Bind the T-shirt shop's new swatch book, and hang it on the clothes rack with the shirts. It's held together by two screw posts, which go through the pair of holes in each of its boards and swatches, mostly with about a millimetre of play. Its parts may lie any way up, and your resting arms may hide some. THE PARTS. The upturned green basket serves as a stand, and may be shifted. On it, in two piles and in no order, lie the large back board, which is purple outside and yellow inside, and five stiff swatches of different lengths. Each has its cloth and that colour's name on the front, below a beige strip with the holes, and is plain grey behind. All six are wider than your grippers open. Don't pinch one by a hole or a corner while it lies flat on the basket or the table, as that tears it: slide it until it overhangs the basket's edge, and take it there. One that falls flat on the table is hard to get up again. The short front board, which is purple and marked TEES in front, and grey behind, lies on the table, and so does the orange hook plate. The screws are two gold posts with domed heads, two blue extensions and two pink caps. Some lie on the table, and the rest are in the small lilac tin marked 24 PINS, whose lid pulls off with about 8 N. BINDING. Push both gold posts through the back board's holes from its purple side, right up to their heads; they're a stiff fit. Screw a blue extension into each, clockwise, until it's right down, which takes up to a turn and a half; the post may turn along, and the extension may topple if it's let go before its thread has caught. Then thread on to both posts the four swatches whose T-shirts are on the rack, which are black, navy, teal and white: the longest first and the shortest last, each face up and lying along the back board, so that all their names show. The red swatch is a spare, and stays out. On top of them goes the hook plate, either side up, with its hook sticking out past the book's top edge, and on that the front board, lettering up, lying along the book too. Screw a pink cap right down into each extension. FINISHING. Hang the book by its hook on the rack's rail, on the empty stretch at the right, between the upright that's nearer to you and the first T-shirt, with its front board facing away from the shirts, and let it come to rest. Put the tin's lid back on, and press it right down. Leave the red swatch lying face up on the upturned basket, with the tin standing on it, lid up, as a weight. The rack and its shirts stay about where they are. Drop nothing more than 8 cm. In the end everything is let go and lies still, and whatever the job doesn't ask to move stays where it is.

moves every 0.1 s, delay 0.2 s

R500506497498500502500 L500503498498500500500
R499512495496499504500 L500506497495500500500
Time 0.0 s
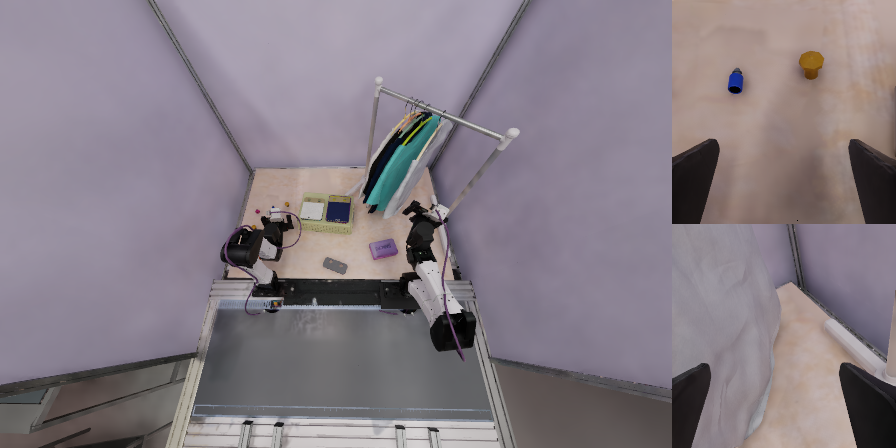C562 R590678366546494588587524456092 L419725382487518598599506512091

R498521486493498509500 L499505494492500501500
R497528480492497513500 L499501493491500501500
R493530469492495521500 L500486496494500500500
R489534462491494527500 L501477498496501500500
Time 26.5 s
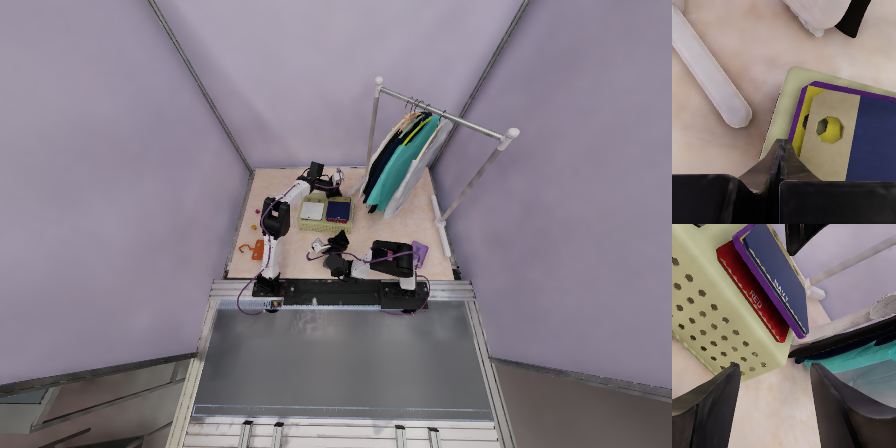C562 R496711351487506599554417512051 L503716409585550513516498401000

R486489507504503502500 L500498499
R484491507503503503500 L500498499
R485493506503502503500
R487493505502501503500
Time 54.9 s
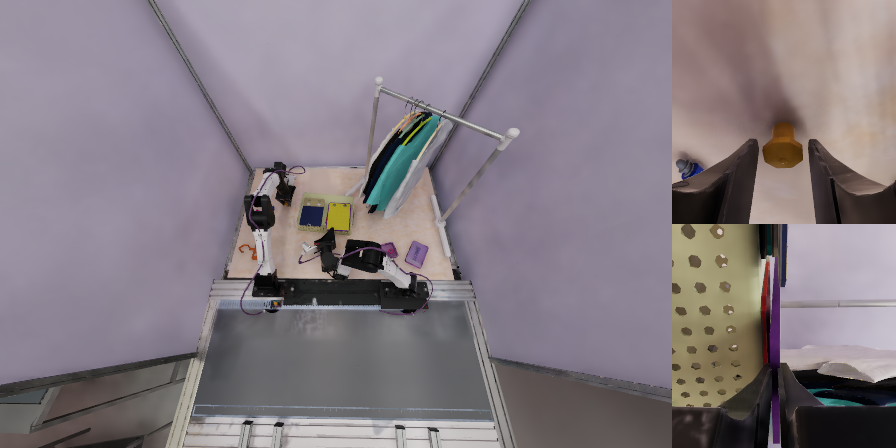C562 R487718359487499599498400499006 L423737410504599516597500474032

R496468498499492505495 L500499500499499500485
R491459493498481514495 L500499500499500500485
R487458489496470521495 L500499500499500500485
R482464484491462527495 L500495495497500500490
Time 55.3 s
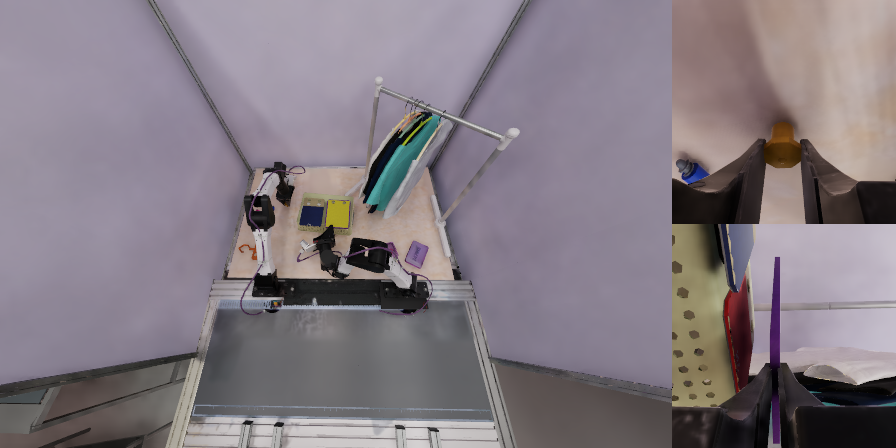C562 R487708360485498599502400498006 L423737410505599516597500474025

R477469482487458531495 L500493489495499500490
R473475479479457536495 L499484493497499500490
R471480478472456539495 L499476498500498500490
R469489477464457540495 L497476497501493500490
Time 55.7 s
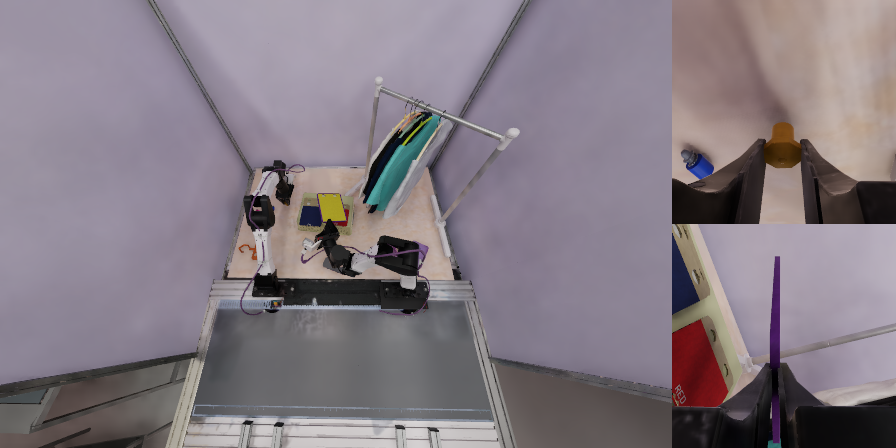C562 R484689356457492590532405507006 L423735410505599515597499474025

R468497475458458540495 L494481491501489500490
R467508475451461538495 L490489481499484499490
R465513474447463535495 L487492475498481499490
R464514475443467533495 L485494473499478499490
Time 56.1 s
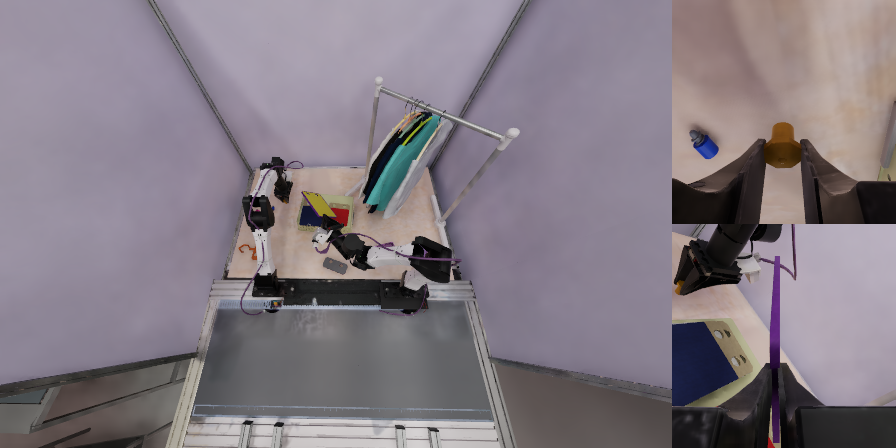C562 R480676353432487572560434545006 L422729409504599516598499479025

R465508477440471533495 L485497474499476500490
R466507478437476533495 L485500472500474500490
R468510480435479531495 L484500472500473500490
R467518482433484529495 L481500467500469501490
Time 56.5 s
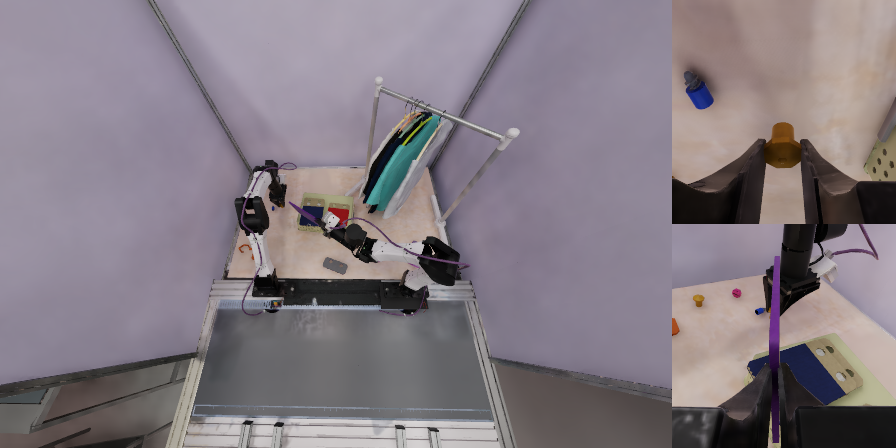C562 R473677350418493556557486581006 L418727400504599513600497498025

R466528485431487526495 L478499464499466501490
R466541488429494524495 L474500455498461502490
R468547492429501523495 L472500447497457502490
R471554498434512523495 L472501446497458502490
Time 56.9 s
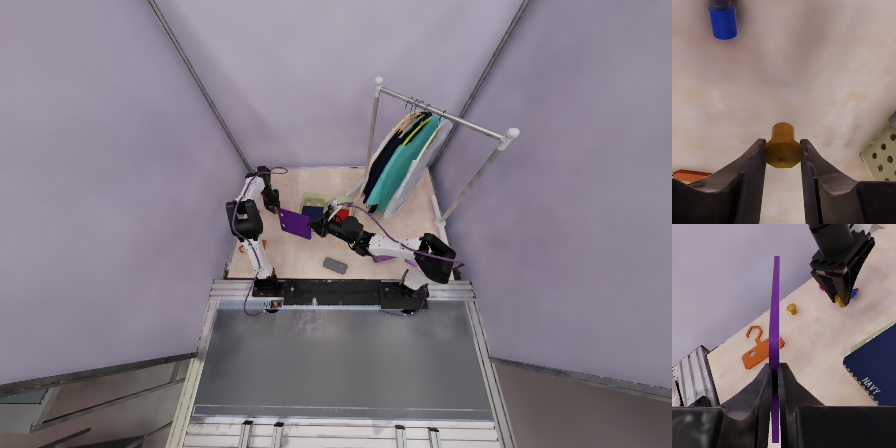C562 R465679347412498548541550576006 L413726389502599510596496526025

R473558501439520522495 L474501450498461502490
R476566503449528519495 L481503464499470503490
R481569506458534517495 L487506474498478503490
R485567508470536514495 L493507486498487503490
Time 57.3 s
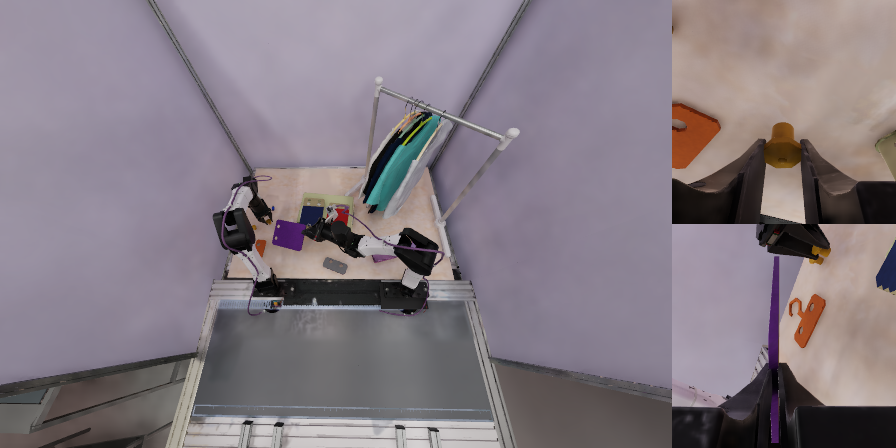C562 R458697345417516553535590527006 L405724372498600507579497561025

R488562509480535511495 L496509492498493502490
R492545509489529510495 L496508494498496503490
R495532510494522509495 L497508494498497503490
R500521509498515507495 L497508493498498503490
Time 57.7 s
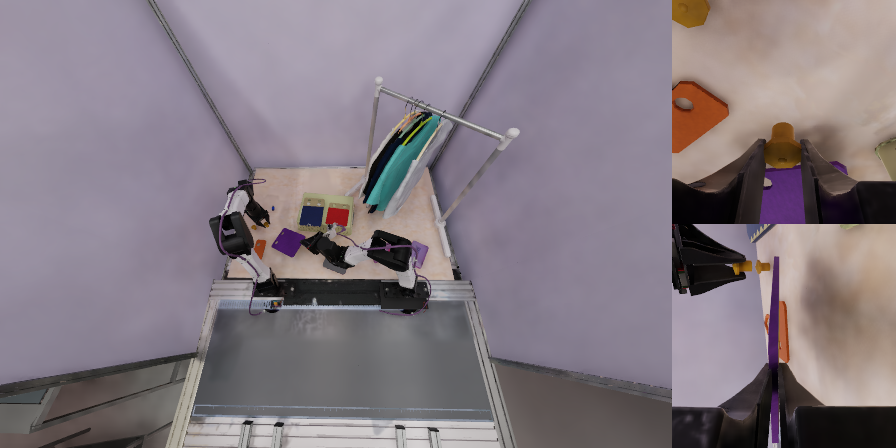C562 R452720344433531567532594489006 L403724369497600507571497571025

R501517508499510505495 L497508493498498502490
R501513503500506503495 L499507494
R499511501500504502495 L502504497501498502490
R499509499500503502495 L508505494502499502490
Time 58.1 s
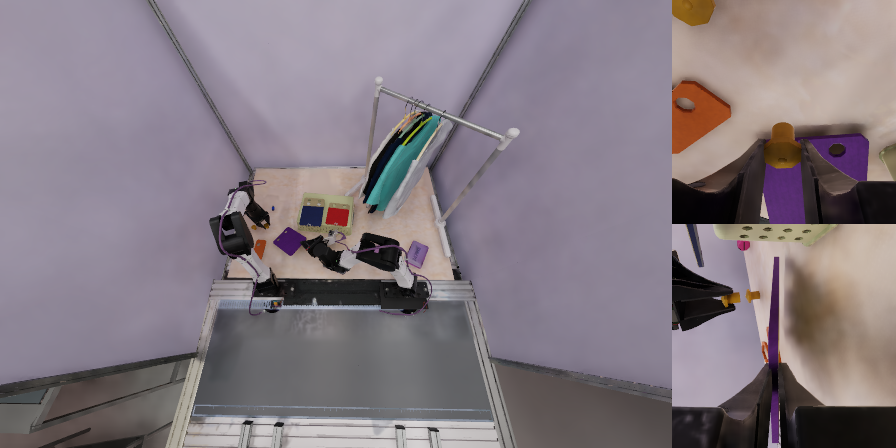C562 R452726346441531575526595481006 L403725368496600505570499572025

R498509499 L515507490
R499510498 L520508486
R499511498 L525510486
R499510497 L526511484
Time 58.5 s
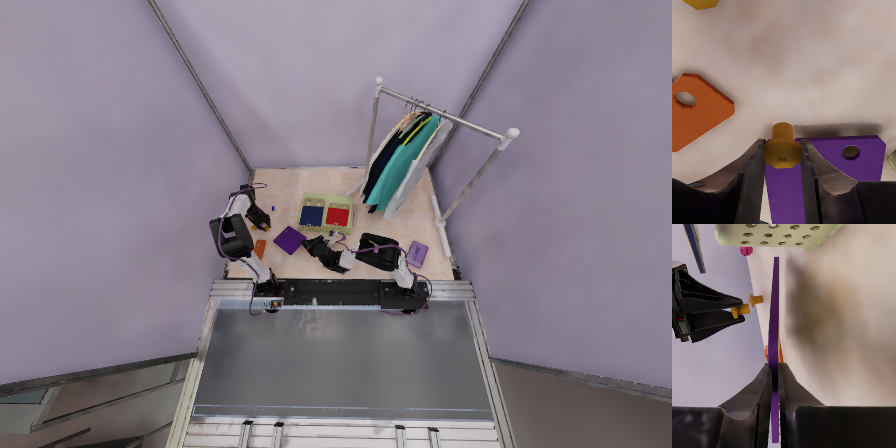C562 R452726347442530576525595481006 L404727364495600505568500573025

R499505498 L524510484500500500490
L519508488
L514506492
L508504496
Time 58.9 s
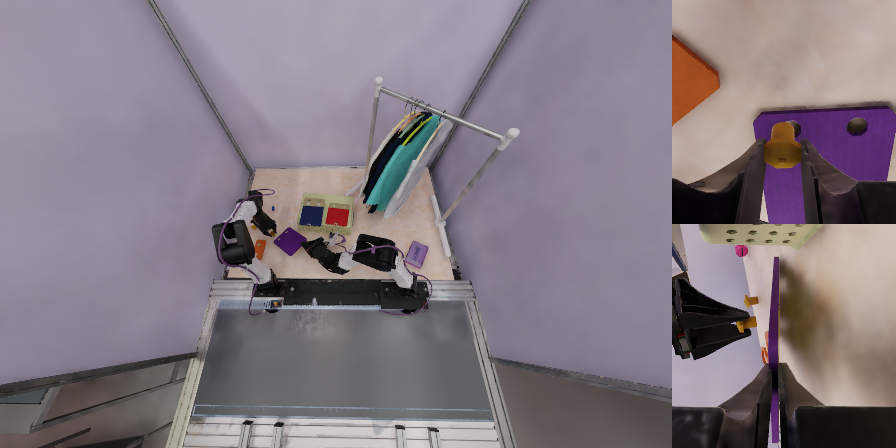C562 R452728346443530577524595481006 L412730358495600505569500573025

L505503498
L503502500
L503502500
L503502499
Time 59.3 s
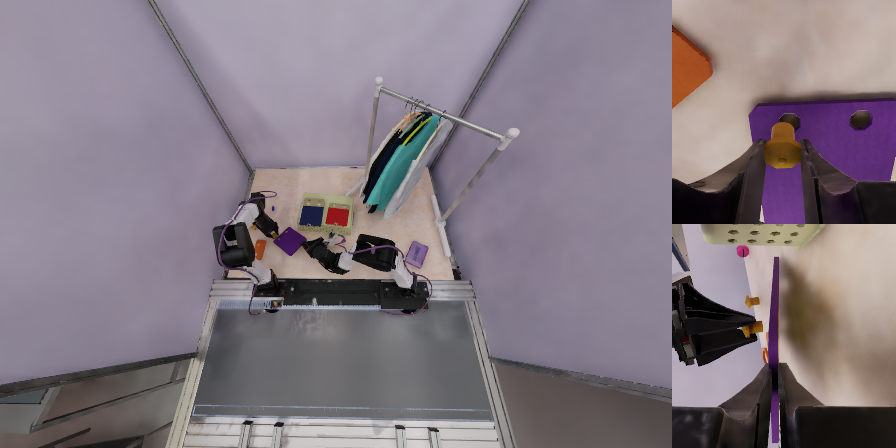C562 R452728346443530577524595481006 L414731356495600505568500574025

L503502499
L503501499
L502501499
hold
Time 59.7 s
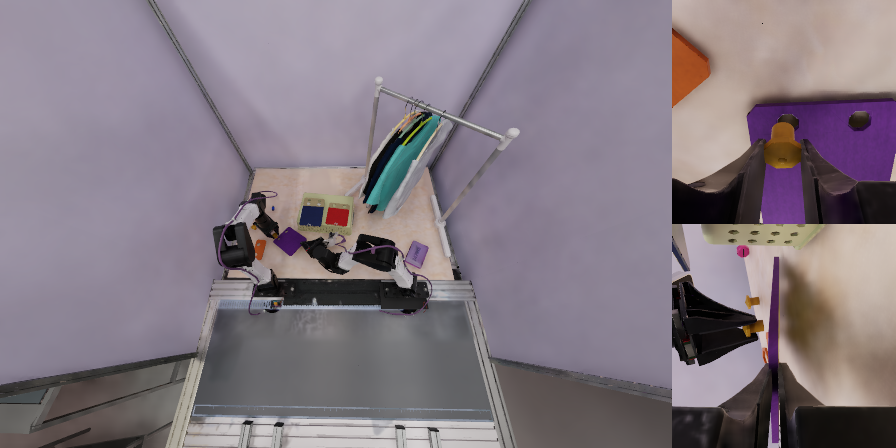C562 R452728346443530577524595481006 L414731356495600506568500573025

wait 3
L501503502501500500490
L502505504502500500490
L502505504
L502506502
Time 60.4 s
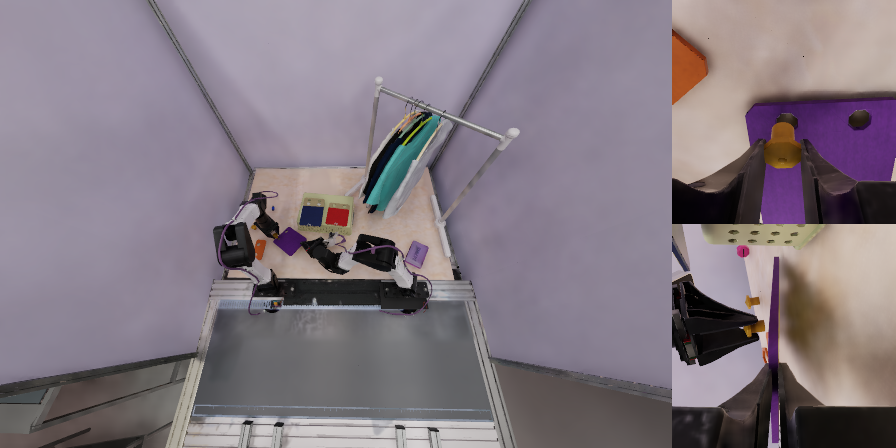C562 R452728346443530577524595481006 L415731356494600506569500573025

L502506500
L502506499
L502505499
L502505500
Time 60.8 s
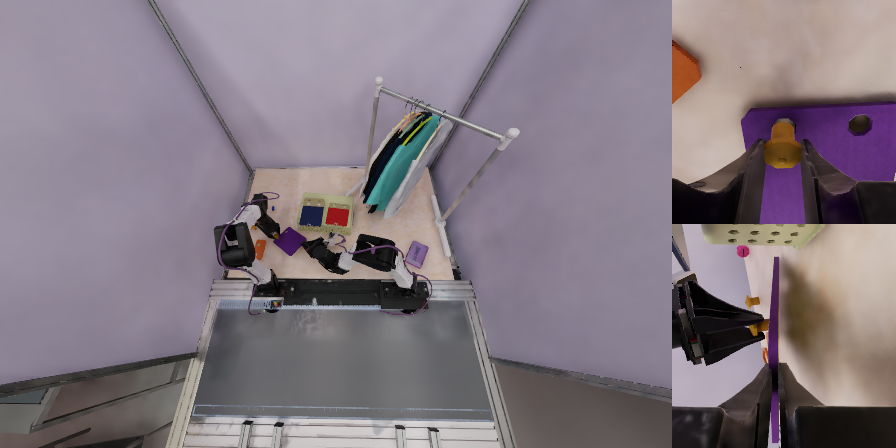C562 R452728346443530577524595481006 L415733356494600506569499573025

L501503500
hold
hold
hold
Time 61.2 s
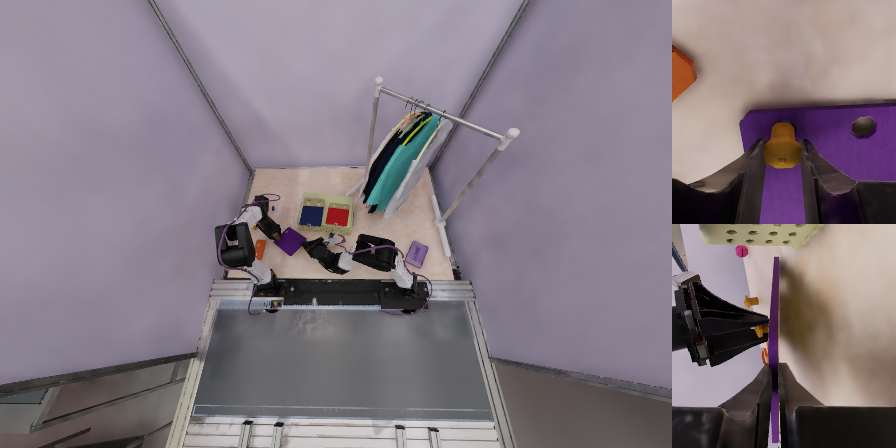C562 R452728346443530577524595481006 L416735356494600507569499573025

L503499497498500498490
L506500493497501497490
L507501491494501493490
L508502489490502490490
L506504492488501486490
L505506494486501484490
L504506496486501484490
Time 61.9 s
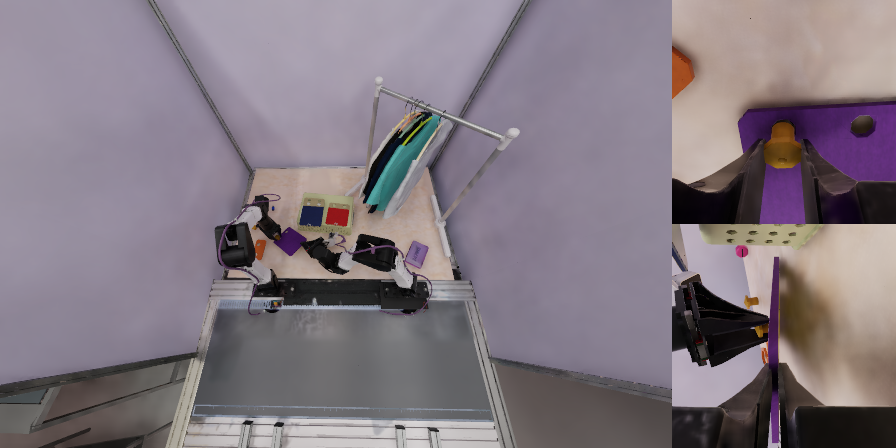C562 R452728346443530577524595481006 L416735356496600506569499573025

L504506497489502486490
L503506499491502488490
L502504500494502491490
L502504500495501493490
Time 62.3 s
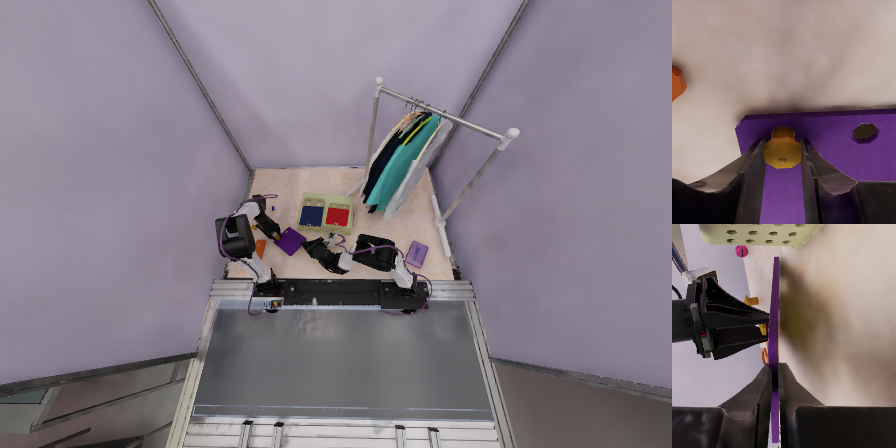C562 R452728346443530577524595481006 L416737355507600496568498573025

L502506500496501494490
L501507500497501495490
L501506500497501495490
L501506500497501495490
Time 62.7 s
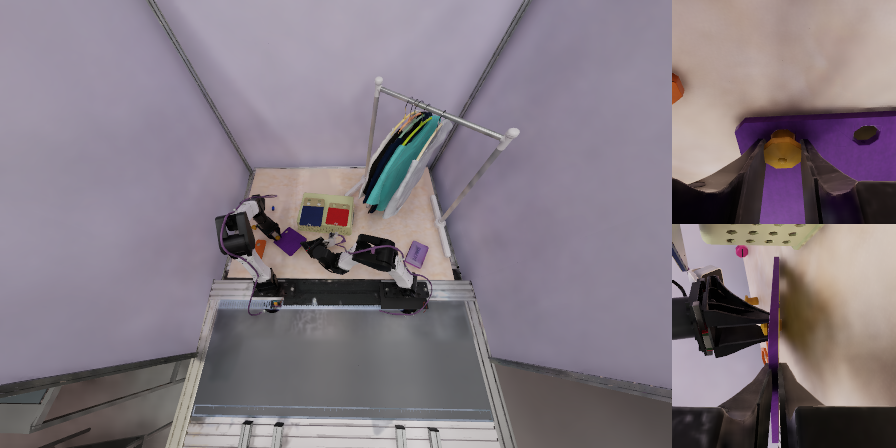C562 R452728346443530577524595481006 L416737355510599493568498573025

L501506500497501496490
L501506500497501496490
L501506500497501496490
L501506499497501496490
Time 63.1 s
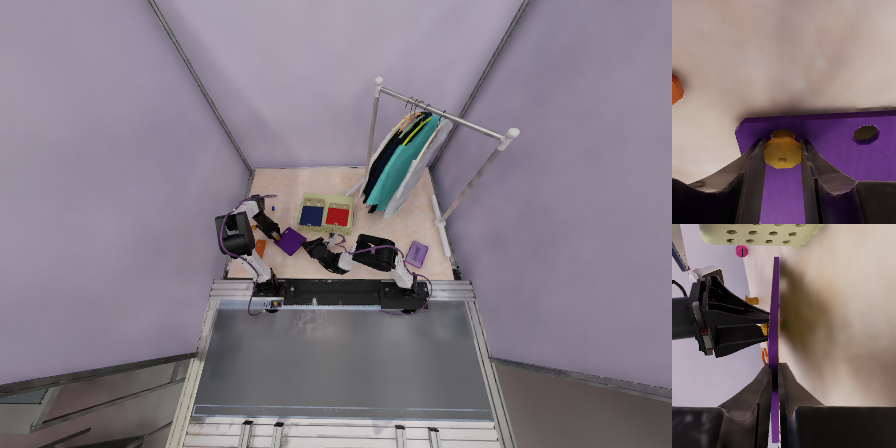C562 R452728346443530577524595481006 L416737355511599493568498573025

L502506498498501497490
L502506498
L502506498
L502506498
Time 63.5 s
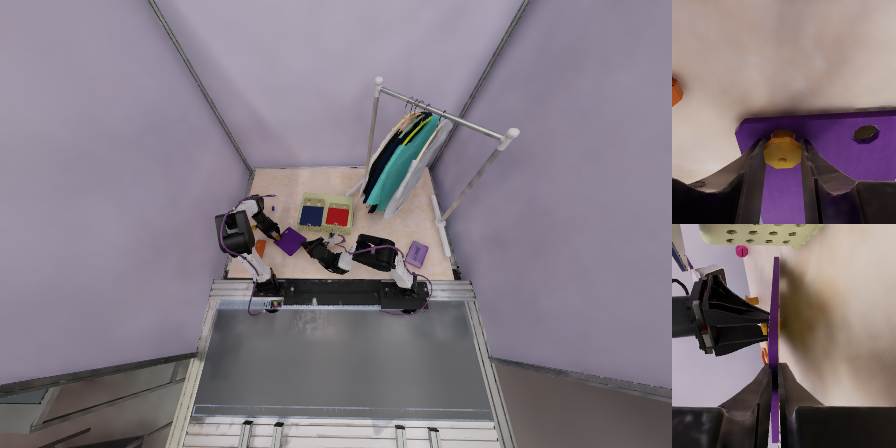C562 R452728346443530577524595481006 L416737356513599492568497573025

L502506498
L502506498
L501504498498500499514
L501502499498500499512
L501502499498500499510
hold
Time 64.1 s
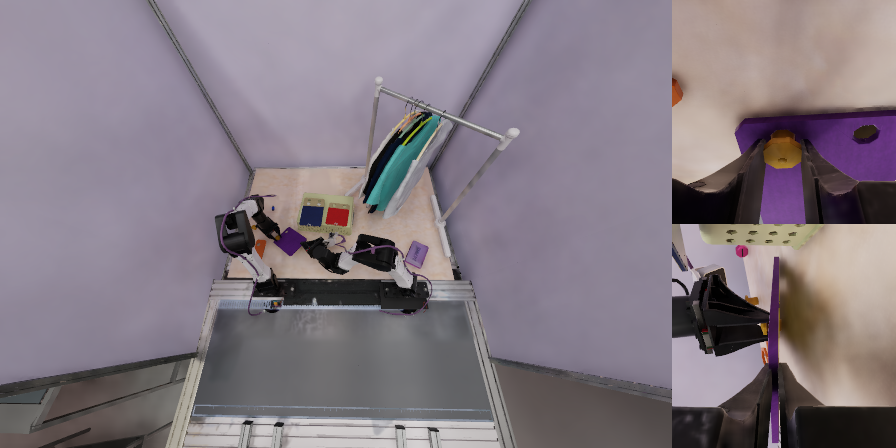C562 R452728346443530577524595481006 L416738356514599492569497573030

L500494494496500499500
L500488490494501498500
L494475495495503499500
L488463501498505499500
L468461516505520502500
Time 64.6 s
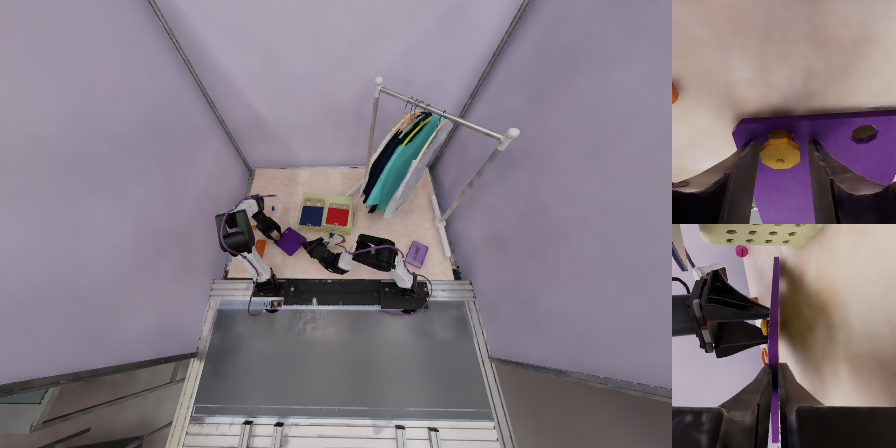C562 R452728346443530577524595481006 L417737355515598489569498572036

L452465523509535504500
L435478528509547506500
L426489529508555508500
L429501527505552509500
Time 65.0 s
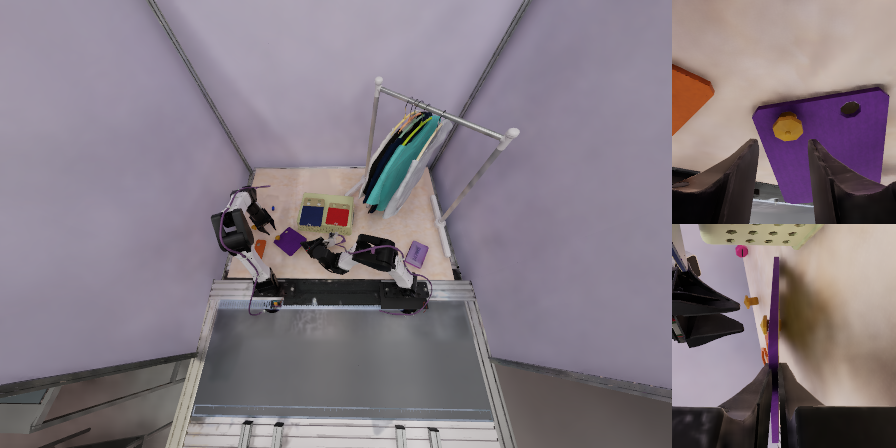C562 R452728346443530577524595481006 L408727363512599495580494559036

L435508525505548509500
L455508516503536507500
L469506511502526505500
L482500507502516504500
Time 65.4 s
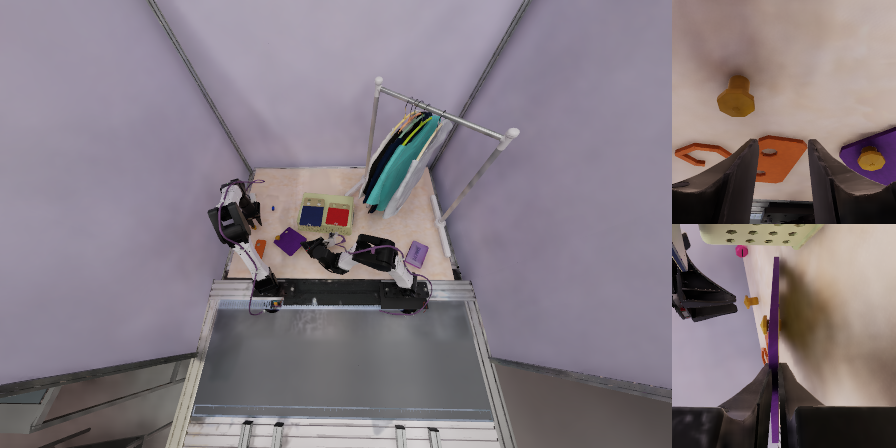C562 R452728346443530577524595481006 L388730372505600497598496518036

L488495508503509503500
L491493507503505503500
L492493506503502503500
L493493506503501502500
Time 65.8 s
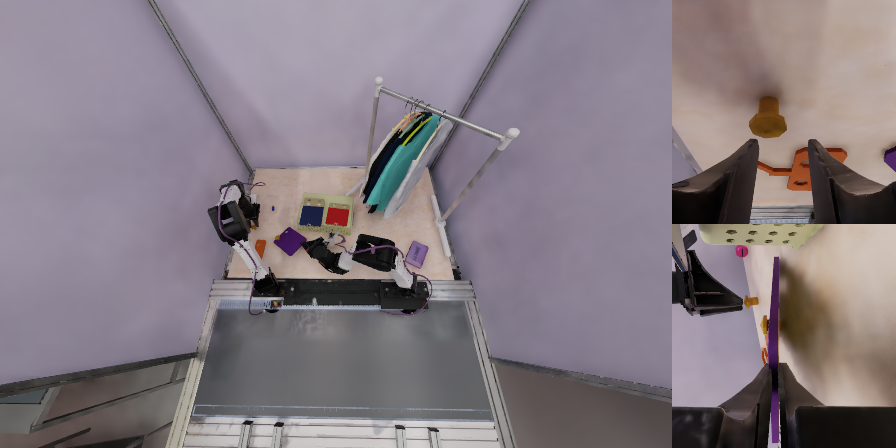C562 R452728346443530577524595481006 L384732372503600496600497502036

L494494505503500502500
L494494505503500502500
L496496503
L498496502
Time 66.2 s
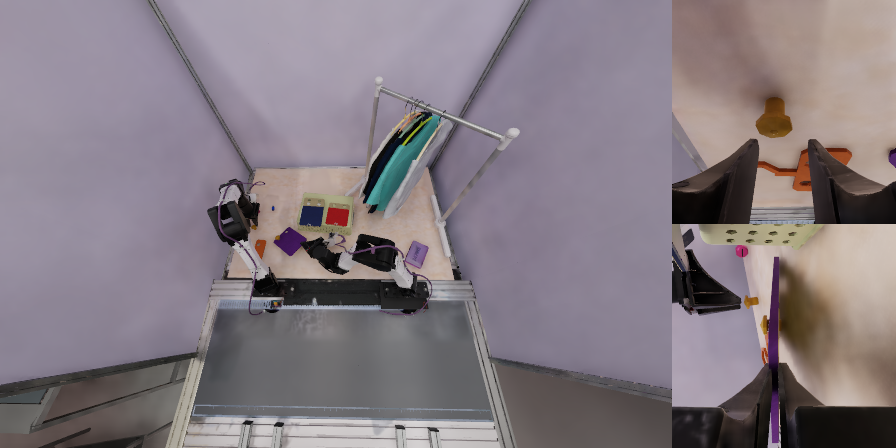C562 R452728346443530577524595481006 L383731373502600497600498500036

L499497502
L500497501
L500498500
L500498500
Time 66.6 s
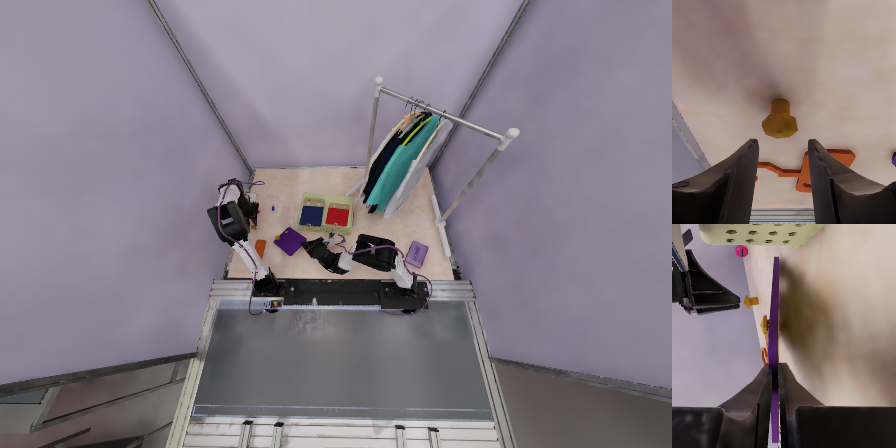C562 R452728346443530577524595481006 L382731374501600498600499500036

L500498500
L500498500
L500498500
L500498500
L500498500
L500498500
L500498500
L498502501501493500500
L496506502503487501500
L496510501502486501500
L498513499501487500500
L501515495499490499500
L503516492497492498500
L505517491497494498500
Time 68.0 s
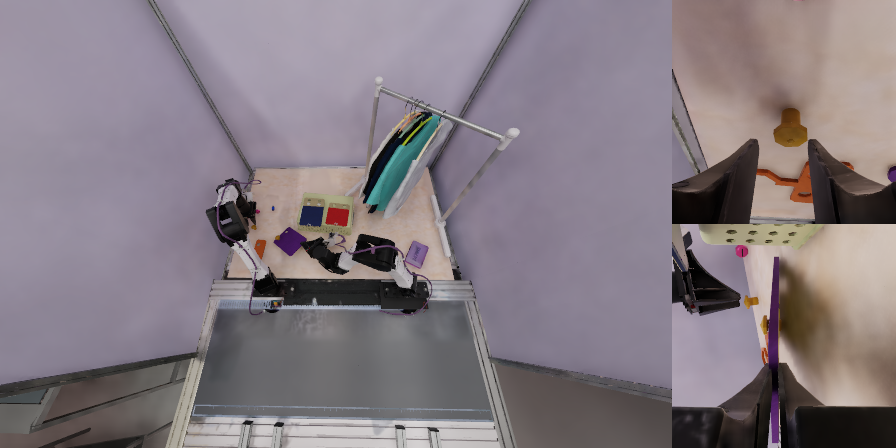C562 R452728346443530577524595481006 L380732375499600502599501511036

L505518490496496498500
L506518490496497498500
L506515492496498498500
L505513493496498498500
